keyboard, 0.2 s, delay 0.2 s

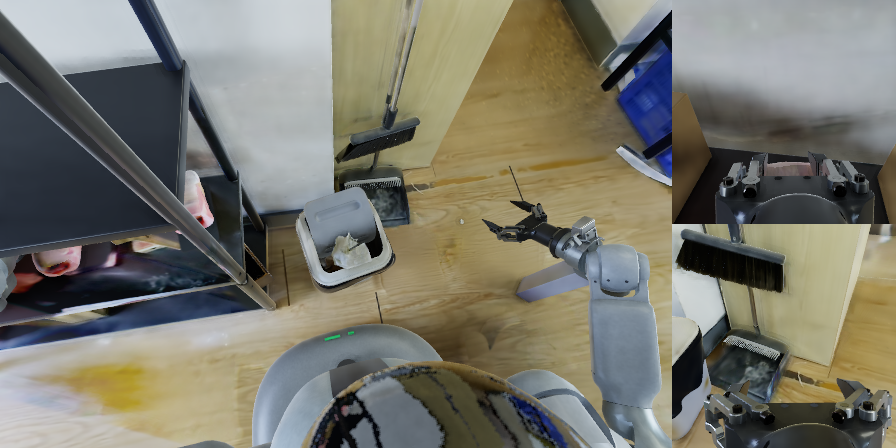R 425 876 378, -44 59 67, 84 1 54, 97. L -651 733 337, -25 59 77, 95 0 31, 45. Camera 1252, 0 93 36, 100 0 0

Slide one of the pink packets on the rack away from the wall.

L> a4 f13 w10 k2 x1
